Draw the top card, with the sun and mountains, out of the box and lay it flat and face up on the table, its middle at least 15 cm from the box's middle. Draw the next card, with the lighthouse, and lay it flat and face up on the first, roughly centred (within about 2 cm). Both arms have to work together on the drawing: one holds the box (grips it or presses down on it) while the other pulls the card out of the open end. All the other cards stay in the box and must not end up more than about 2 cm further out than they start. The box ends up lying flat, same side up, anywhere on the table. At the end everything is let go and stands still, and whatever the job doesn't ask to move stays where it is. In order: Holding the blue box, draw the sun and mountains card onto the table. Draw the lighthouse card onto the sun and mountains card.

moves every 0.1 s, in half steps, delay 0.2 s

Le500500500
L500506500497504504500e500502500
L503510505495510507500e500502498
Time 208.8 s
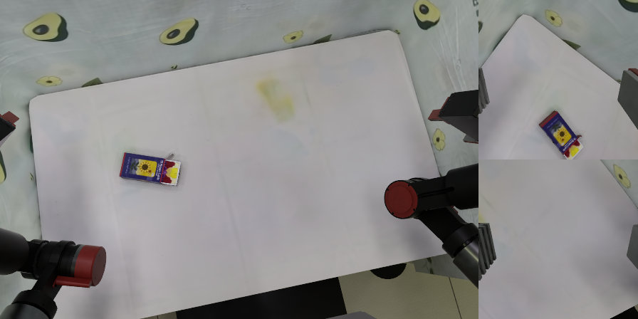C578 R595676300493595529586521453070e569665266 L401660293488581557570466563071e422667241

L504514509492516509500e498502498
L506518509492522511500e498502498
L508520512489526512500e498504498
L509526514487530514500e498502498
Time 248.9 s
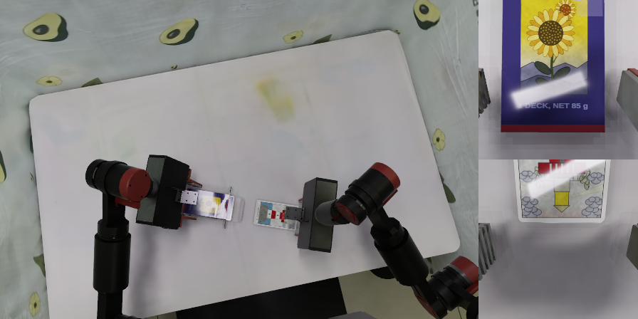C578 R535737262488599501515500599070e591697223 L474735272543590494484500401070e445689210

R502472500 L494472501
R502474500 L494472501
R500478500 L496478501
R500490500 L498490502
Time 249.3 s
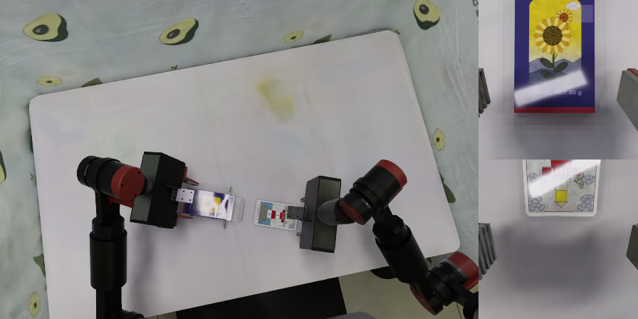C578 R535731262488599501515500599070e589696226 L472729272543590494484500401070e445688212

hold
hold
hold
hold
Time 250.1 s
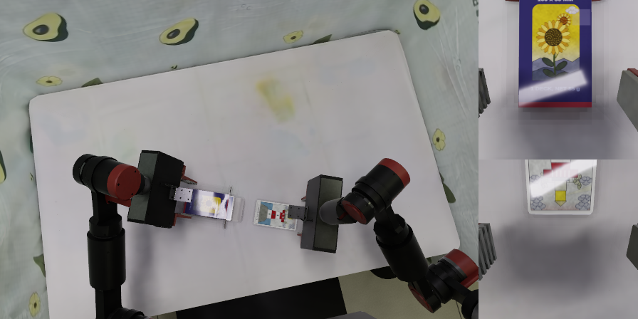C578 R535729263488599501515500599070e588696227 L472727272543590494484501401070e445688213

hold
hold
hold
hold
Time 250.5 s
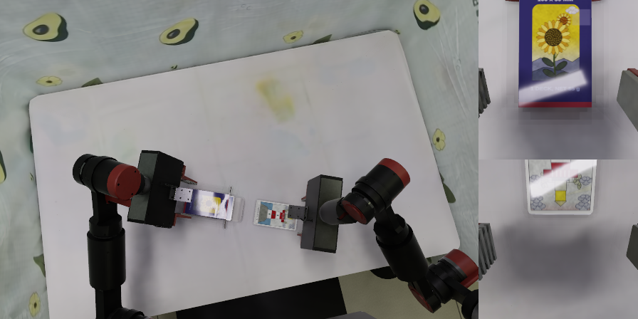C578 R535729263488599501515500599070e588696227 L472727272543590494484501401070e445688213

hold
hold
hold
hold
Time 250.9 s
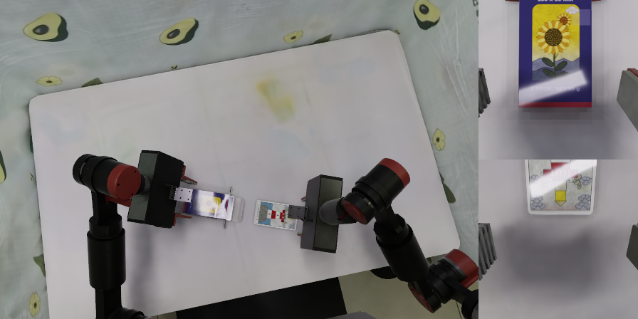C578 R535729263488599501515500599070e588696227 L472727272543590494484501401070e445688213

done
